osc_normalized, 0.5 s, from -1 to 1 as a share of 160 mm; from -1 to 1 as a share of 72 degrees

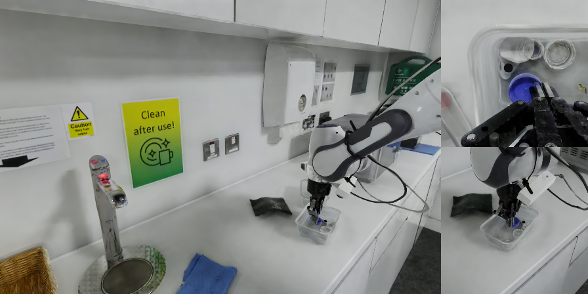R 530 -60 18, 0 0 -100, -26 96 0, 4. Camera 143 647 523, 76 -58 -30, -61 -79 -1

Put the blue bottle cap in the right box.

[0.249, -0.338, 0.481, 0.000, 0.000, 0.095, 0.99]
